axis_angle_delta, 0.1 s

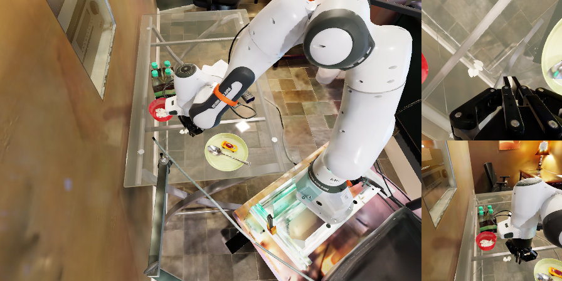R 456 279 60, 0 0 -100, -96 -29 0, 9. Camera -49 527 898, 44 -29 -85, -56 -83 0

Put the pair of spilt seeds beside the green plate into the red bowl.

position: 0.0 0.0 0.0; rotation: 0.27 -0.84 -0.46 0.1; gripper: 0.8
